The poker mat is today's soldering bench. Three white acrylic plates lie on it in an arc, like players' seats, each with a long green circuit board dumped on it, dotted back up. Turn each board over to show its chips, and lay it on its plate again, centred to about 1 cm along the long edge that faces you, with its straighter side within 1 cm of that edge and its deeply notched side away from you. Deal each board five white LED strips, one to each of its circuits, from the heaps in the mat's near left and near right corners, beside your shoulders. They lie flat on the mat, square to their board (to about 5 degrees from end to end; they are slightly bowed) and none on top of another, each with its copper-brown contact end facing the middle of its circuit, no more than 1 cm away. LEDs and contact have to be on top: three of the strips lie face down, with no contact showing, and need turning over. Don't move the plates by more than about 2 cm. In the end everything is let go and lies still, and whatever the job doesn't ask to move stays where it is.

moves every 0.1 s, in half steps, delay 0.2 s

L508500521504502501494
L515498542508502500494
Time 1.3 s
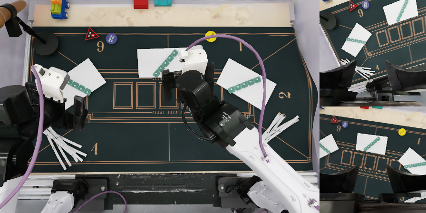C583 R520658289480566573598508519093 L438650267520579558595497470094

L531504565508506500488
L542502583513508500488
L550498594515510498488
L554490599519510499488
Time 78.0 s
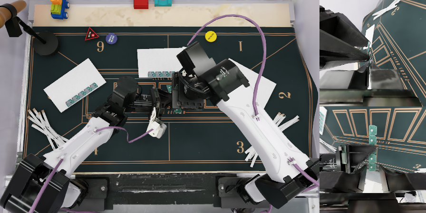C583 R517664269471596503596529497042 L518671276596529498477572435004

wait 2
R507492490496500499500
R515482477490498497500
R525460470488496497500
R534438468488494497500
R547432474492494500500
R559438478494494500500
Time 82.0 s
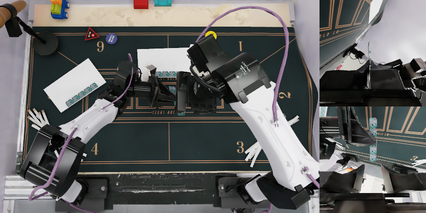C583 R521652266470595499595530497057 L519670275596529498523427564004

L499500498
hold
hold
hold
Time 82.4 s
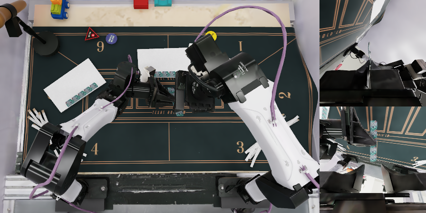C583 R521652266470596500595530496057 L518672274596529497524428566004

R497506503
R491512508504498501500
R489526509
R485538508
R489546501
R492542498
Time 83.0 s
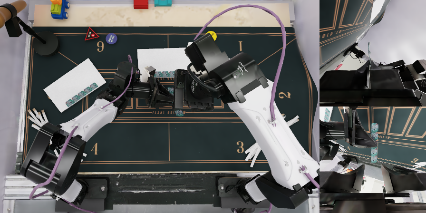C583 R520653268469595502595531497057 L518672274596529497524428565004

R495536496
R497530495
R498528491498498499500
R498520491
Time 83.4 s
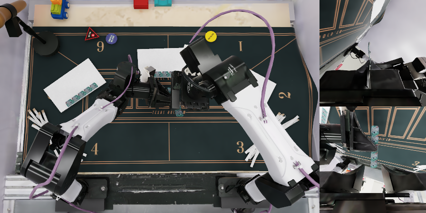C583 R518657268470595502595530498057 L518672274596529497524428565004

R501516488496498499500
R505516483495498496500
R508514481495498496500
R507514483495498496500
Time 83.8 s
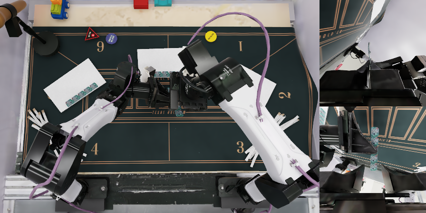C583 R518660268470595501595530498057 L518672274596529497524428565004

R506510485
R506508487
R506508487
R506508487
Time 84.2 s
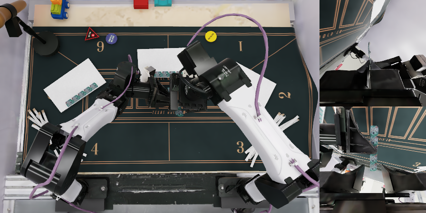C583 R518661267471596500596529498057 L518672274596529497524428565004

R505504489498500499494
R502498494500500500494
R501494498502500501488
R500490500501500502488
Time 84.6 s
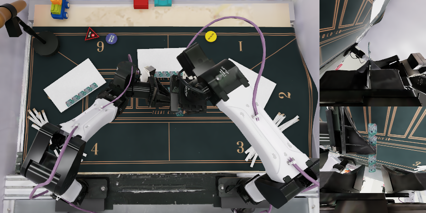C583 R518663266472596498596528497054 L518671274596529497524428565004

R500490500501500502488
R500490500501500502488
R500492500501500502488
R500494500502500501488
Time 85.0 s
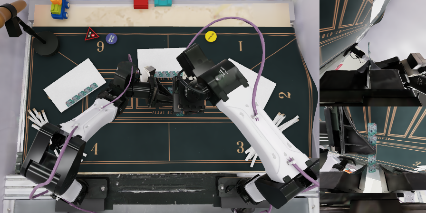C583 R518663266472596498596528498038 L518671274596529497524428565004

R500496500500500500488
R500500500500500500488
R500500500500500500488
R500500500500500500494
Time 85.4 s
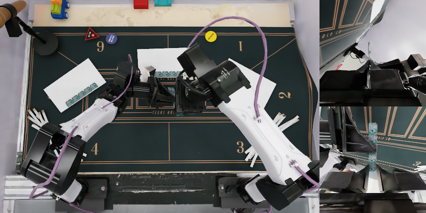C583 R518662266471596499596529498024 L518671274596529497524428565004

R500500500500500500494
R500500500500500500494
R500500500500500500504
hold
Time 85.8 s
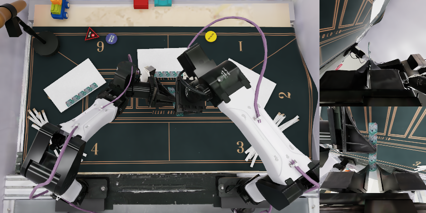C583 R518662266471596499596529498023 L518671274596529497524428565004

hold
L500500500500498500533
L500500500500498500533
L500500500500498500526
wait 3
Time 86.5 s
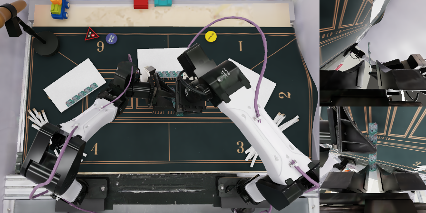C583 R518662266471596499596529498023 L518671274596529497524428565036

hold
L492502493498502501500
L483502487498504501500
L464498487498506501500
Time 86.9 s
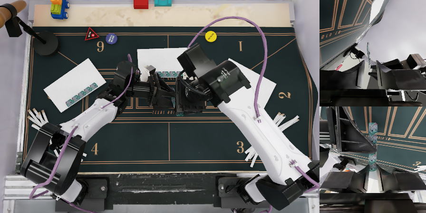C583 R518662266471596499596529498023 L518671275596528498523427565036

L448494485498506501500
R508504509503490503500 L434490489503502505500
R516508517508480507500 L429490494508500507500
R538518534514470510500 L429494500517494513500
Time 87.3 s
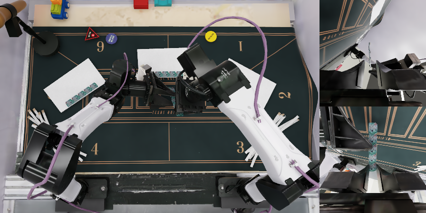C583 R518662266471596499596529498023 L514672277595530499523428566036

R556528543517462513500 L431504507522488517500
R556526543515466513500 L448512501518490516500
R560528543517464513500 L449518504518488518530
R559528540519462514500 L450522508519486520530
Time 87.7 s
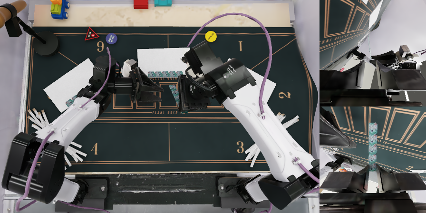C583 R522664268469595500595531508023 L504669280594533507522424561036

R562532537518462516500 L445522509519484522521
R568532537521462514500 L438520511522482525500
R576532541523462515500 L436518511522484525500
R569530535523464515500 L440520507519484526500
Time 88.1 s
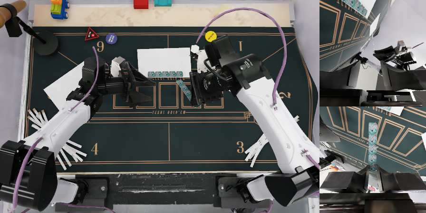C583 R534669275465593501591534524023 L496671283589540520523420555065

R570530533525462516500 L434524506519484528500
R570532531527462516500 L430528503518484530500
R565528527527464514500 L435526500516486530500
R567528526530464513500 L430526498516486532500
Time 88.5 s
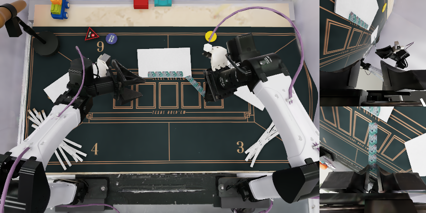C583 R546674280460592504585536538023 L487672287582546534527417549065

R568530524532464513500 L426528497515486534500
R560526522528468512500 L431528494512488531500
R565528521530468513500 L423530492511486532500
R567530520534466512500 L420532489512486537500
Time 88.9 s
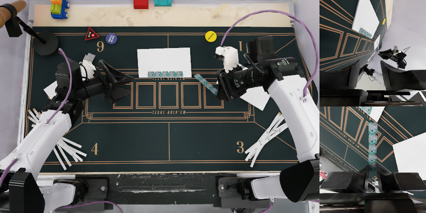C583 R558679282456589508578534552023 L476673289572553545533417544065

R557528512530468511500 L430530484509488534500
R561528512533468510500 L424530482508488536500
R563524514537468509500 L418530480508488538500
R551520511533472510500 L427532479504490535500
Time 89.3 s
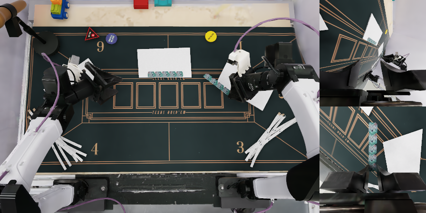C583 R569684284452587513571529564023 L465675290559559555541419542065

R556520508535472508500 L422532475504490537500
R556522508538470507500 L419532472503490540500
R547520503534472506500 L427532470502492536500
R549520502534474506500 L420532466499490537500
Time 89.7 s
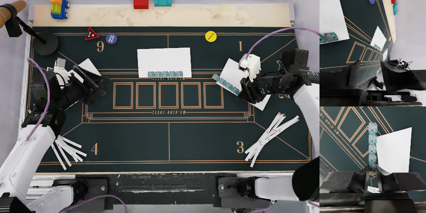C583 R579688285450584519563521575023 L454677289546563562549424542065

R551520503536476504500 L419534462498490541500
R542516500534478506500 L426534462496492536500
R540520497530482503500 L423532457493490538500
R535522500529484502500 L418532453493490540500
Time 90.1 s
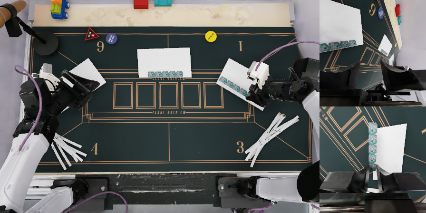C583 R588691284448581525556510582023 L442679286530568567558431544065

R527522500526486503500 L427534451491492537500
R520526497519490506500 L424532446489492538500
R511530497513494506500 L423532442486492540500
R503530497508496507500 L429532444485492537500
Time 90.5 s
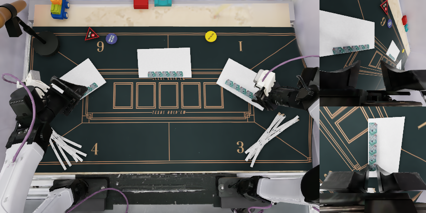C583 R595695283448580531552501585023 L430681282514571569564441548065

R496532493502498509500 L427532435482492539500
R493530490499498512500 L424534432481492538500
R491530489496500513500 L430534432481492536500
R489528486494500513500 L430532427479492536500
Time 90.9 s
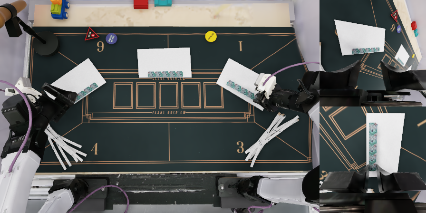C583 R597697283449579534551496586023 L420682277498574568570453553065

R489528486494500513500 L433530424477492537500
R489526486494500513500 L438528428475494534500
R489526486494500513500 L438528421473492534500
R489526486494500513500 L443528419472492531500
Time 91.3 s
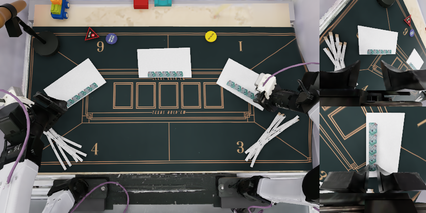C583 R597697283449579534551496586023 L409684269482575563573467560065

R489526486494500513500 L446528420473492529500
R491522489495498511500 L462526437477496522500
R493510494498498506500 L471524443478498519500
R496500501 L476524447478498517500
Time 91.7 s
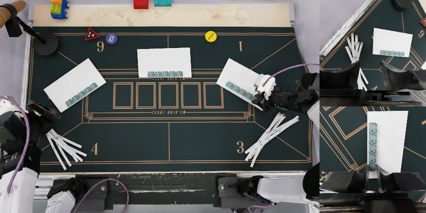C583 R596700282446578532551500586023 L400684260468576557573481566065

R498496501 L478522448479498515500
L481520453480496513500
L483520458483498510500
L487522459483498510500
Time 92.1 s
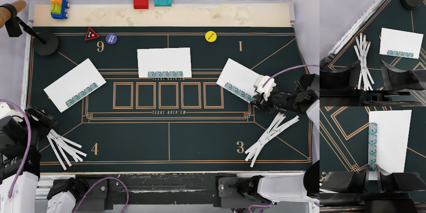C583 R596701281444577532551501586023 L396685256461575553572490568065

L489522459483498508500
L490520462486498506500
L488520463486496504500
L491520466489496503500
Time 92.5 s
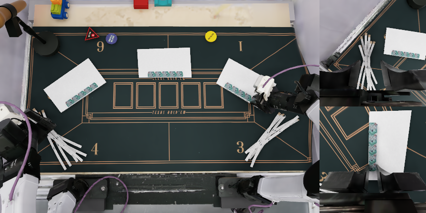C583 R595701281444577532551501586023 L394685253457575550572494570065

L498520472489498503500
L500518477489500501500
L502518480489500501500
L501518482489502501500
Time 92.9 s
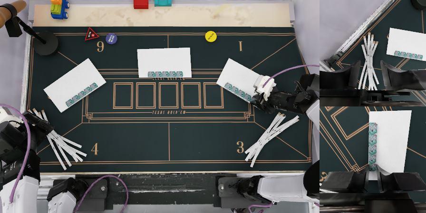C583 R595701281444577532551501586023 L393685251455575549570496571065

L501518482489502501500
L503516482489502501500
L502512486492500500500
L500506492
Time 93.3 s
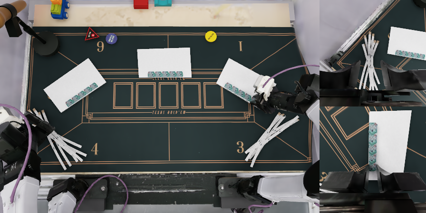C583 R595701281444577532551501586023 L393686250455576547570497571065

L501504498
hold
hold
hold
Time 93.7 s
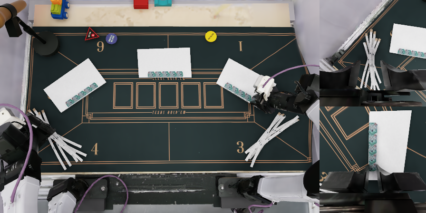C583 R595701281444577532551501586023 L393687248455577545570500571065

R500498500500500500520 L495500511504502501494
R500500500500500500520 L487498523505506504494
R500500500500500500516 L473500536509508505488
L461500549511508505488
R501496502 L454502557513510506488
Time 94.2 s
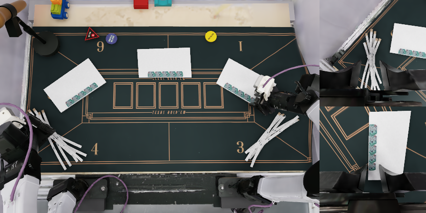C583 R596700281444577532551501586042 L393688248455577545570500571060

R503492505502500499500 L450498565515510506488
R507482512507502496500 L448494570517510507488
R511470520510502495500 L443490573519510508488
R520462525511508491500 L451488569517508507488
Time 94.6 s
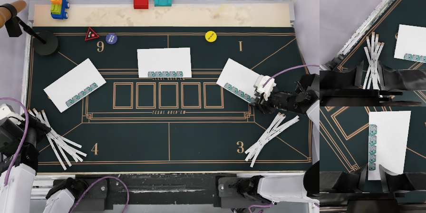C583 R596700281444576532551501586042 L387694251456579542571502570042

R526458524509514490500 L457490562515506506488
R535464515501528488500 L468488551513504506488
R541470504495540488500 L477486543513504504492
R545482490489550488523 L481482538513502504500
